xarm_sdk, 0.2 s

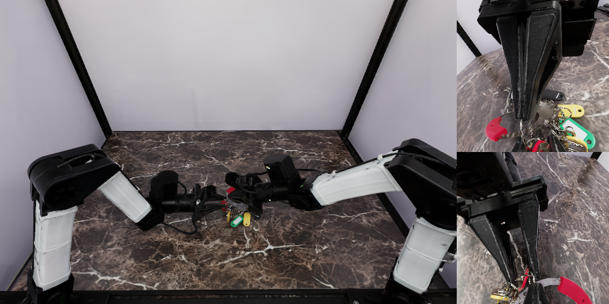R 272 -12 94, 25 84 -48, 96 -16 22, 2. L 270 18 69, 17 -96 -20, -93 -9 -35, 19. Camera -171 2 656, 76 0 -65, -1 -100 0
right.set_servo_cartesian([271.7, -12.4, 94.4, 155.6, -57.9, 101.4])
right.set_gripper_position(21)
left.set_servo_cartesian([269.7, 18.3, 69.0, -120.6, -66.3, -141.8])
left.set_gripper_position(180)

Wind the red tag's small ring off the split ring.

right.set_servo_cartesian([271.7, -12.4, 94.3, 155.8, -57.8, 101.3])
right.set_gripper_position(0)
left.set_servo_cartesian([273.9, 20.0, 69.7, -109.6, -53.3, -151.6])
left.set_gripper_position(169)
